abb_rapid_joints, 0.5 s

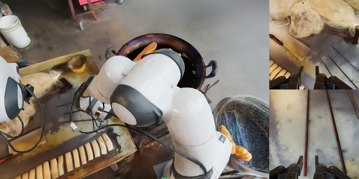R joints 29 29 8 -131 75 169 -115, 444 54 31, 10 37 -92, 97 -24 0, 29. L joints 20 -31 -17 -150 5 134 -43, 440 312 349, 24 23 -94, 69 -72 0, 28. Camera -7 -26 965, 51 -17 -84, -32 -95 0
T_ROB_R: MoveAbsJ [28.5,29.2,7.8,-131.4,75.4,169.1,-115.2], vmax, fine, tool0;
T_ROB_R: g_MoveTo 28.9;
T_ROB_L: MoveAbsJ [19.8,-30.9,-16.7,-150.0,4.9,134.4,-42.5], vmax, fine, tool0;
T_ROB_L: g_MoveTo 27.6;

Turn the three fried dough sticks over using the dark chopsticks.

T_ROB_R: MoveAbsJ [33.4,11.5,1.0,-141.0,54.1,161.7,-92.7], vmax, fine, tool0;
T_ROB_R: g_MoveTo 28.3;
T_ROB_L: MoveAbsJ [19.8,-31.0,-16.7,-150.1,4.9,134.4,-42.5], vmax, fine, tool0;
T_ROB_L: g_MoveTo 28.1;
